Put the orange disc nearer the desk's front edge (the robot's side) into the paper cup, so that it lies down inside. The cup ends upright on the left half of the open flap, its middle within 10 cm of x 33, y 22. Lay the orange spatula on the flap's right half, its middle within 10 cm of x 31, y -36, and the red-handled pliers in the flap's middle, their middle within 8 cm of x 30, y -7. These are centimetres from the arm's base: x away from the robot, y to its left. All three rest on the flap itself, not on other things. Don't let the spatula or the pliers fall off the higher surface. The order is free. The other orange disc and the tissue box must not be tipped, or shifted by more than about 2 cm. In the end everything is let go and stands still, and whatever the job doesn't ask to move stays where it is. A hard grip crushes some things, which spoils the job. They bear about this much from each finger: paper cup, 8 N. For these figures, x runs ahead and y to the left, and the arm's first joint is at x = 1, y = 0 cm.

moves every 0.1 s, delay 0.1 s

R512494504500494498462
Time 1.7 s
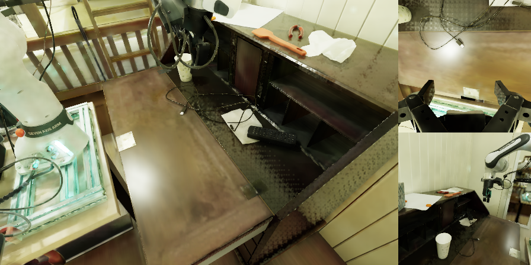C546 R488570384474594522537531413088e395460359

R524489507500488497462
R536484511499481495464
R543482512499476495474
R545483511498474495484
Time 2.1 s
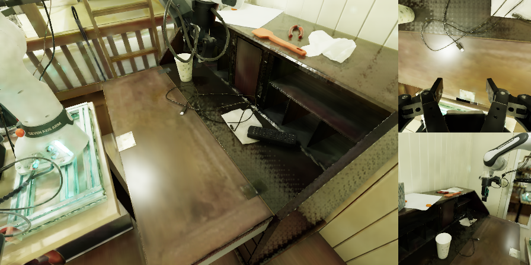C546 R495566387476595520550530419057e398461361

R545485510498473495493
R544486508497472494500
R543487508497472494500
R542487508497472494500
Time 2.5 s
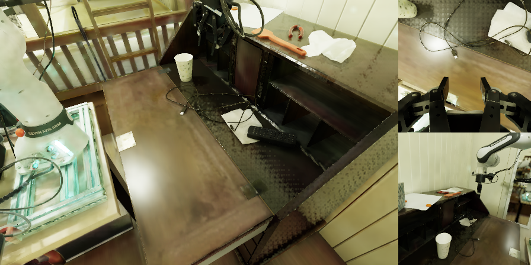C546 R506562391479597513571524434050e406464366

R541487508498472495500
R541487508498473495500
R541488507498473495500
R541489507497473494500
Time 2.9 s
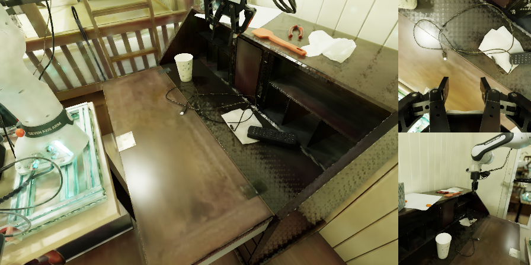C546 R516559394482598508586520452050e412466369

R541490508497472494500
R541492508497472494500
R542493509498472494500
R543495509498473494500
